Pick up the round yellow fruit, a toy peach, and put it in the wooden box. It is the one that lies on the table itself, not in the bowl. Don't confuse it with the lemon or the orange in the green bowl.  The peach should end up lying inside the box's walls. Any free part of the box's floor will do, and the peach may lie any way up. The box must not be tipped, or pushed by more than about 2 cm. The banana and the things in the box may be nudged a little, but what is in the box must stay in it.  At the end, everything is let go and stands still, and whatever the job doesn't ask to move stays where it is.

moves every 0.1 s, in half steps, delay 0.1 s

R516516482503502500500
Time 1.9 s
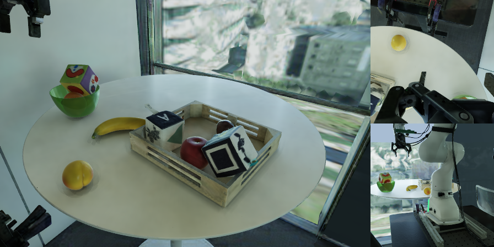C530 R411525377490597478408499540088e386434278

R534534463505506496500
R541540456505506496500
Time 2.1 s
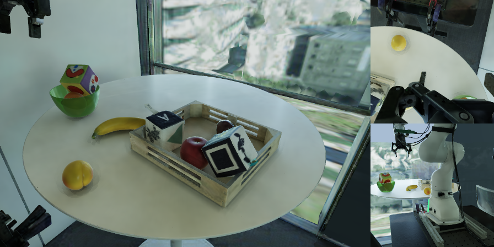C530 R412527376490597478409499541088e386434278

R549546442509508494500
R553546434512508491500
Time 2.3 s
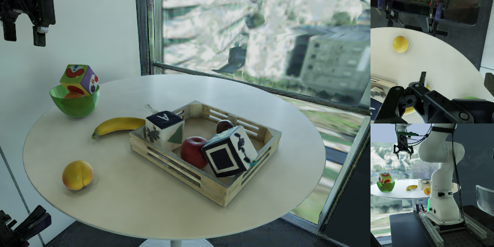C530 R416531373489597479410499543088e386434277

R555546428514508491500
R543534437512506491500
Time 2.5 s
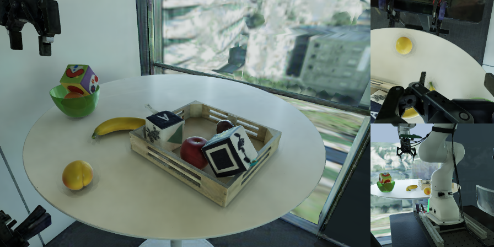C530 R420535369490598481411499546088e385434274

R543536437512506491500
R545540438513508490500
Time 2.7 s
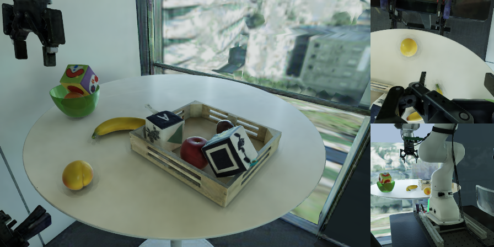C530 R423538365491598484412500548088e384434271

R550548435516510489500
R541538443513506490500
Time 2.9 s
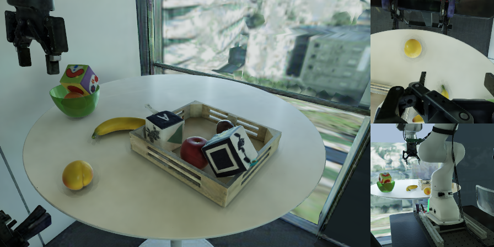C530 R427541362492599487414500550088e383434268

R541542443512506491500
R543544444513508490500
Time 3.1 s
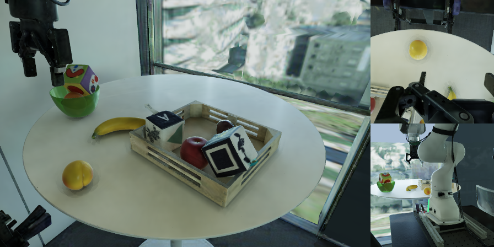C530 R430545358493599489415500552088e382435266

R548552441514510491500
R539542449512506491500
